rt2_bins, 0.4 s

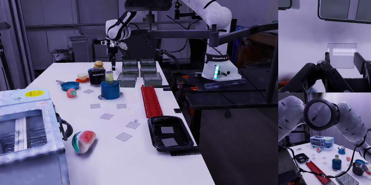R 613 -359 41, 0 0 -100, -12 99 0, 48. Camera 500 1313 534, -4 -92 -38, -100 5 0

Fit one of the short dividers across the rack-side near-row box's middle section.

0 129 200 155 128 128 128 154
